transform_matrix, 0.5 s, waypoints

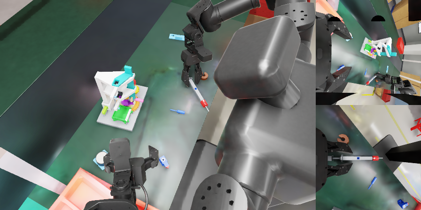R 264 -341 20, -24 21 -95, 63 77 1, 42. L 296 137 191, 40 -58 -71, -82 -57 0, 108. Camera 101 321 886, 25 -46 -85, -88 -47 0
right matrix: -0.735 0.632 -0.244 0.264 0.598 0.775 0.207 -0.341 0.320 0.006 -0.948 0.020; gripper: 0.042
left matrix: 0.409 -0.821 0.399 0.296 -0.583 -0.571 -0.578 0.137 0.702 0.004 -0.712 0.191; gripper: 0.108

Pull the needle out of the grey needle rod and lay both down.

right gripper: 0.000
left matrix: 0.408 -0.821 0.399 0.296 -0.583 -0.571 -0.578 0.137 0.702 0.003 -0.712 0.191
